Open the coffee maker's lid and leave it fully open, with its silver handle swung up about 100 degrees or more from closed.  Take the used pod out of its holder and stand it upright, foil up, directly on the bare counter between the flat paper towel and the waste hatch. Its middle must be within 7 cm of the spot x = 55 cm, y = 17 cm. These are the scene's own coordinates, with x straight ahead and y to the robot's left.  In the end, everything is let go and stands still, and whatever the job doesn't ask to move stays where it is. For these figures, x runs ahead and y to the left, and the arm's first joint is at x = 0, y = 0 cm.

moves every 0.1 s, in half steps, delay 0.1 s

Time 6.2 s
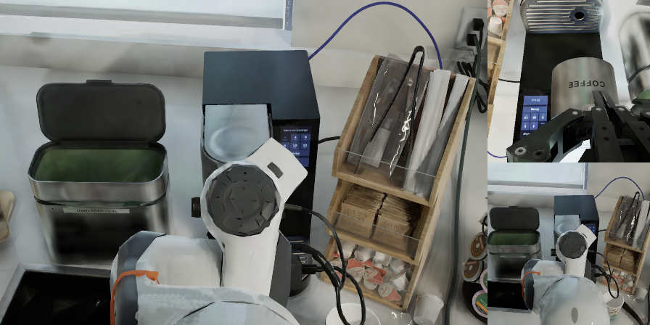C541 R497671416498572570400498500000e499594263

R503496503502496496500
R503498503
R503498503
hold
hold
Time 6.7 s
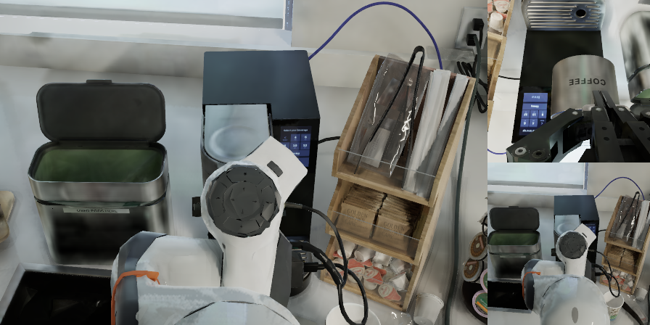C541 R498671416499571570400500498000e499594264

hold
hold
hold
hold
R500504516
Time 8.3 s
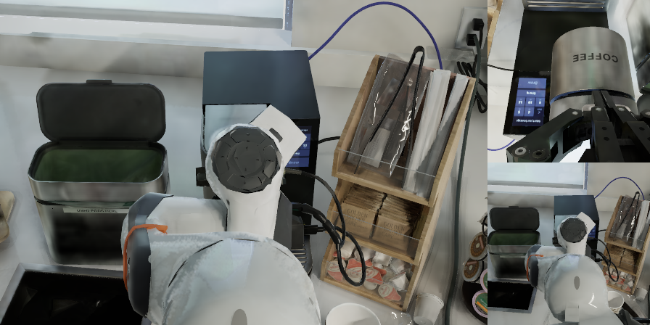C541 R498665431498571570400501497000e499594276

R501400536
R499406542
R500426541493502501514
R500446538486504501507
R502462532470504501525
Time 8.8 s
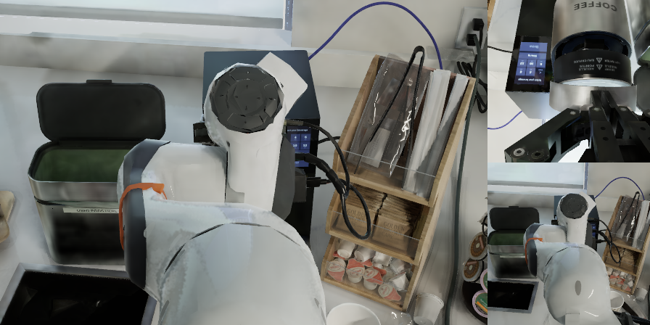C541 R498651436498571570400502495011e499594277

R503470526456506503518
R505472525447506502540
R504468527442506501532
R504474527452506501531
R503478529462506500523
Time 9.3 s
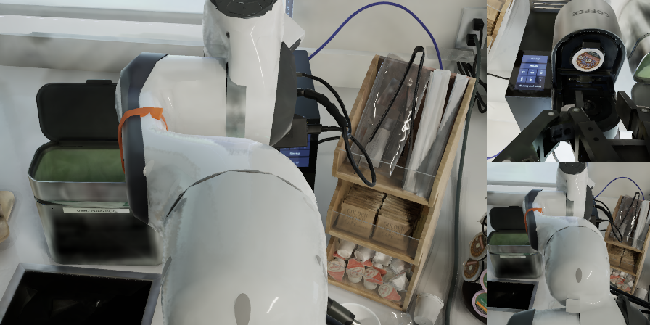C541 R498646438499590544400501495047e500596288

R502488524477506501515
R501492517486506501507
R499492508491506502500
R497490500494506502500
R497488497497506503500
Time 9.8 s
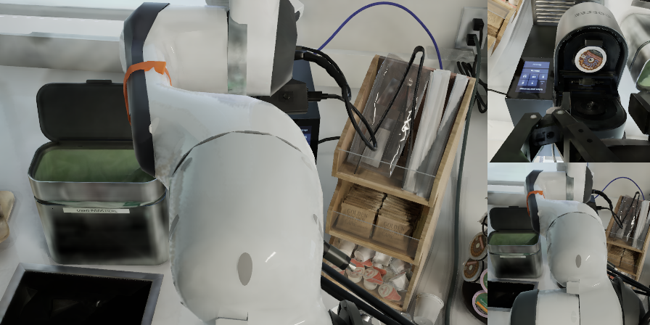C541 R498647441499592539400501495059e500598296

R498488494497504503500
R498490494
R497494497
hold
hold
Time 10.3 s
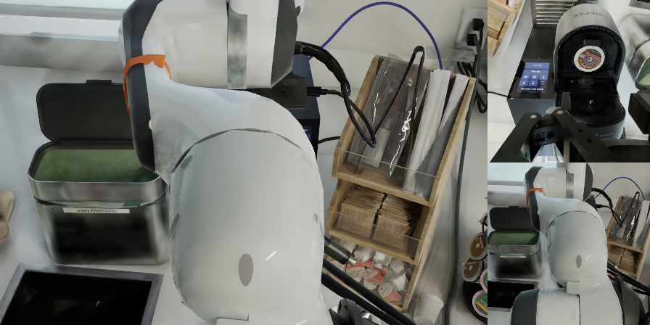C541 R498645440499593537400500497059e500598297

hold
hold
hold
hold
hold
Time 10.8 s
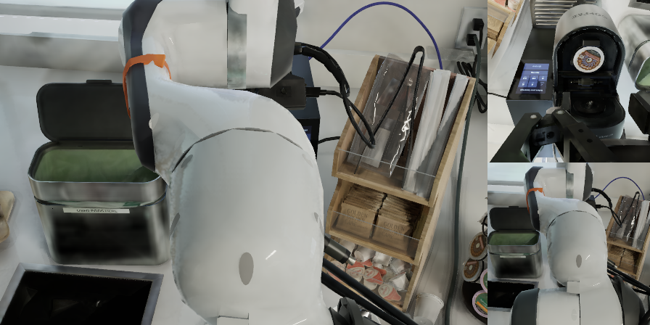C541 R498646440499593537400500497059e500600299

hold
R499514506497500500500
R499528511492500499500
R500562526482500500500
R499592540473502499500
R500610547473502499500
R498620551476502499500
R497606541484500500500
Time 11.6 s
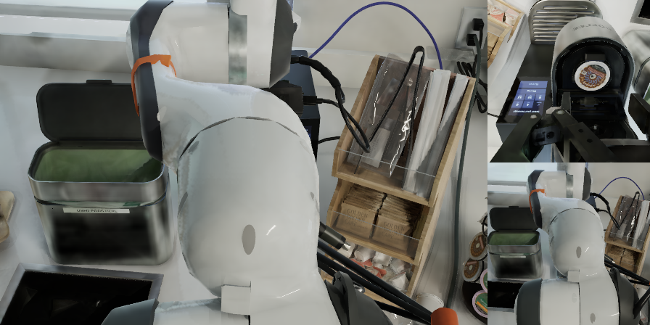C541 R498663445499597523400500498059e500604308

R497588525492500499500
R497558513
R497536505
R497516503
R496508498
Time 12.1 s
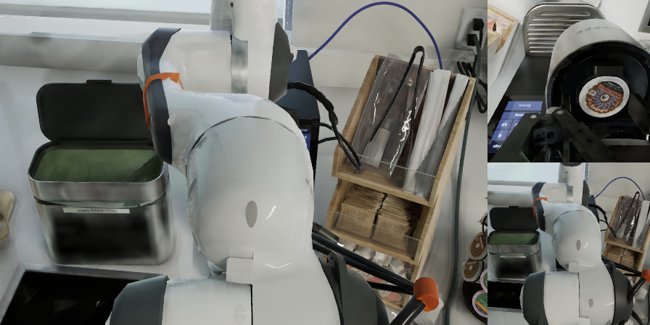C541 R498674448499598519400500498059e501608315

R496504498
R496502498
R497502497
R497502497
R496504495
R496502493
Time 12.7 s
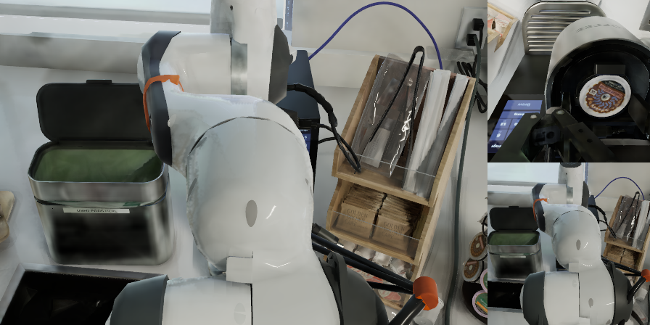C541 R498675449499598520400500498059e500608315

R498498491
R498496491
R499496493
hold
hold
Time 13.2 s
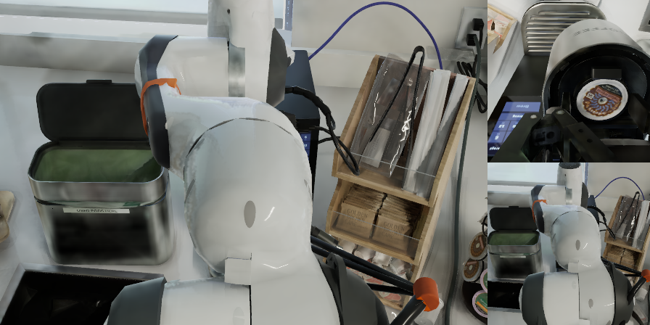C541 R497674447500598520400500498059e500607314

hold
R503502503
R503502503
R503502503500500500472
R501500504500500500472
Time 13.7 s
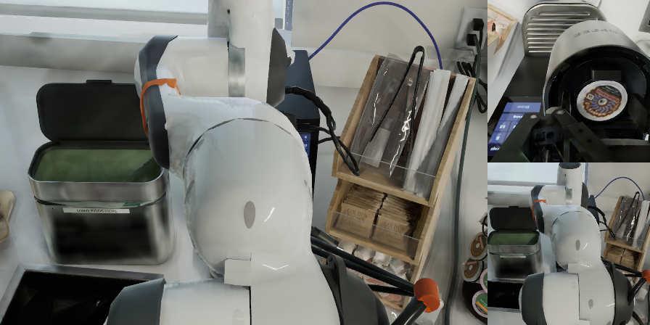C541 R498674447500598520400500498055e500607314

R500500503500500500475
R500502503500500500481
R500502503500500500481
R500502503500500500481
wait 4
R500488503
R500474503
R500440503
R498410501
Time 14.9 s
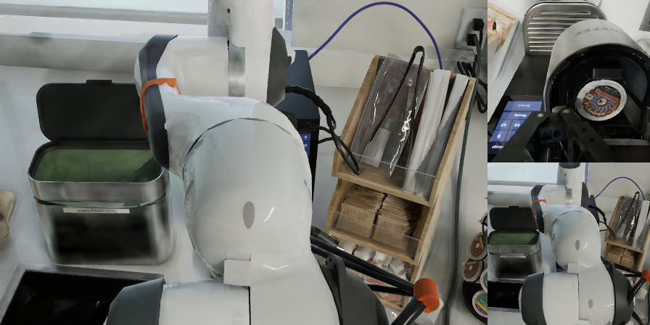C541 R498671448500598521400500498050e500607313

R491400489
R484400477
R459430443
R436456413
R414482379
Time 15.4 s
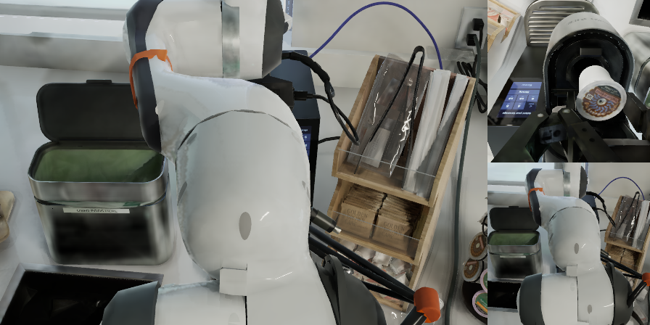C541 R493658445500597522400500498050e499605309

R401500351
R409536350
R421566358
R446616384
R464654405
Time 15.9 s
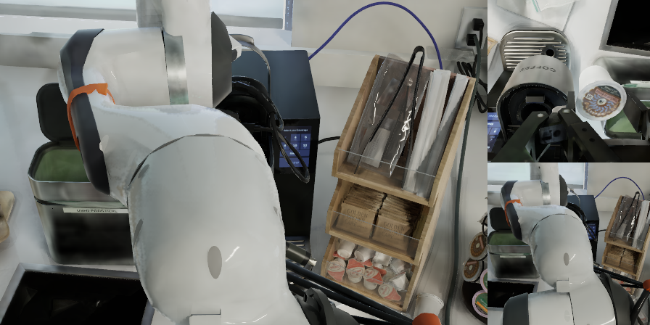C541 R475664425499598520400499498050e496598295

R476680424
R480690434
R479688440
R476684442
R475674451
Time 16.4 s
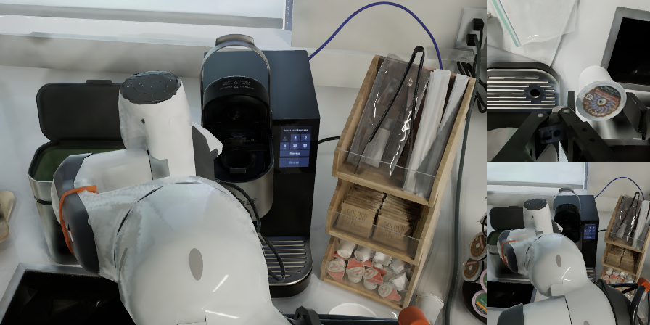C541 R471699415500598520400500498050e496597293

R476668458
R482652468
R488638479
R493610488
R496586495
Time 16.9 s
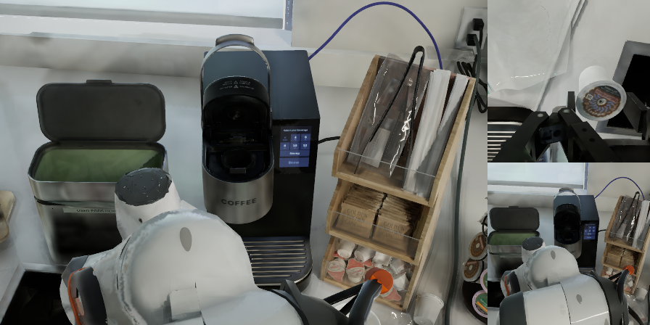C541 R468728409500598520400501497050e494600301

R498558501
R501540502
R503522503
R504510502
R503502500
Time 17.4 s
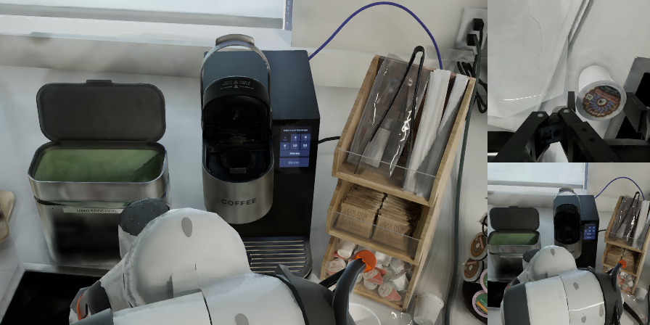C541 R467736409500598520400500497050e494603307

hold
hold
R503500500500502500517
R503498500500500500517
R502498499500500500517
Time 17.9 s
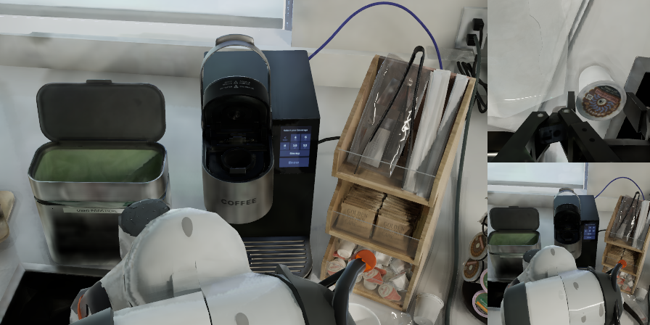C541 R467736409500598521400500498057e494603307

R502498499500500500509
R502482496500500500505
R502466493
R502426483500500500513
R501390473500500500510
